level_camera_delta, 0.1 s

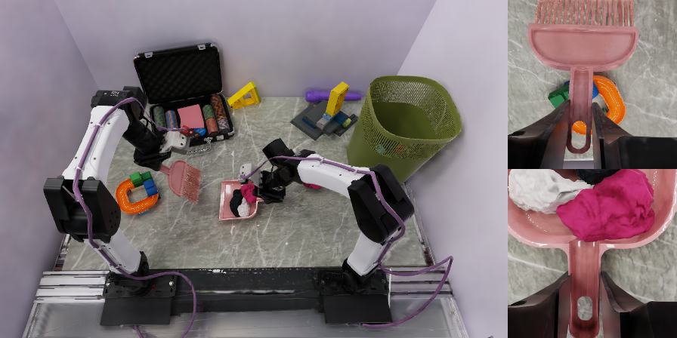R 63 894 439, -50 87 2, 3 0 100, 26. L -252 750 472, 40 92 -1, -1 -1 -100, 21. Camera 947, 2 85 52, 100 -3 0

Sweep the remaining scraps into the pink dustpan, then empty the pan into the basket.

R517478504500506519474 L504505499500498497479
